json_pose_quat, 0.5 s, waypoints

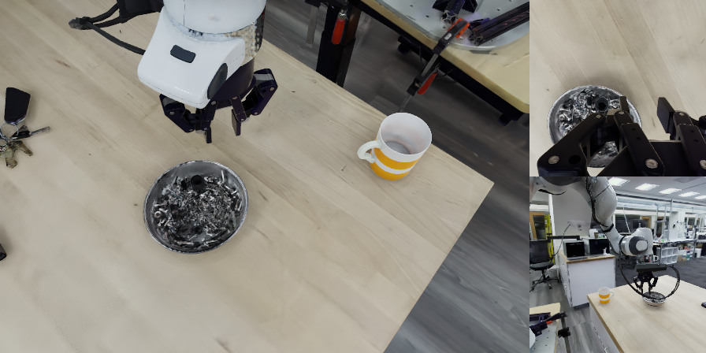R 605 72 105, 3 -9 -100, -93 37 -7, 37. Camera 759 337 548, -30 -35 -89, -75 66 -1
{"arm": {"position": [0.605, 0.072, 0.105], "rotation": [0.011, 0.558, -0.829, 0.047], "gripper": 0.037}}

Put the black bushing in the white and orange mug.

{"arm": {"position": [0.667, 0.085, 0.098], "rotation": [0.000, 0.520, -0.854, -0.001]}}
